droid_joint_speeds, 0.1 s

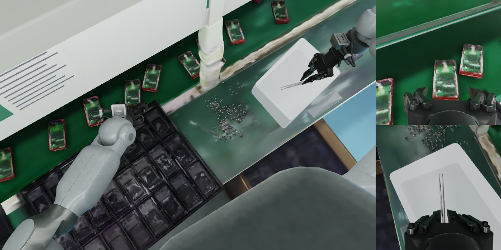R joints 40 8 -111 53 37 26 -67, 349 -633 100, 9 34 -94, 96 -27 0, 15. L joints 12 -73 48 -69 -71 27 -29, 624 -68 41, 63 -32 -70, -46 -89 0, 82. Camera 114 -9 1080, 29 -17 -94, -51 -86 0

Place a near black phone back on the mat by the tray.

[0.01, 0.00, 0.00, 0.01, 0.00, -0.01, 0.00, 0.75, 0.00, 0.00, 0.00, 0.00, 0.00, 0.00, 0.00, 0.09]
